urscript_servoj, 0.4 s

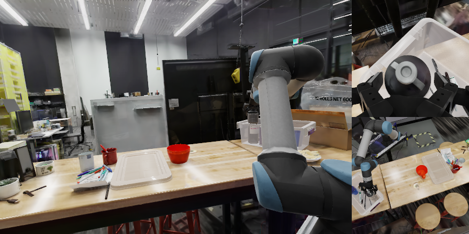R joints -241 -54 70 -140 -84 -8, 552 -665 216, 36 -44 -82, -78 -63 0, 84. Camera -25 535 382, 76 -63 -13, -64 -76 -6
servoj([-4.2037, -0.9356, 1.2172, -2.4509, -1.4727, -0.1448])
rq_move(2)

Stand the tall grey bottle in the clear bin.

servoj([-4.2087, -1.0329, 1.2178, -2.3545, -1.4699, -0.1490])
rq_move(1)
